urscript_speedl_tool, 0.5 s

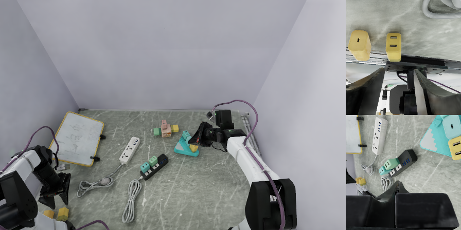R 89 670 444, -63 61 48, 72 69 6, 0. L -462 783 206, 11 96 -26, 96 -3 28, 48. Camera 864, 1 74 67, 100 -1 0

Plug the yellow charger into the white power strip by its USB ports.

speedl(in_tool([0.000, 0.000, 0.000, 0.00, 0.00, 0.00]), a=5) # right
rq_move(255) # right
speedl(in_tool([-0.011, 0.006, 0.013, -0.02, -0.07, 0.02]), a=5) # left
rq_move(121) # left
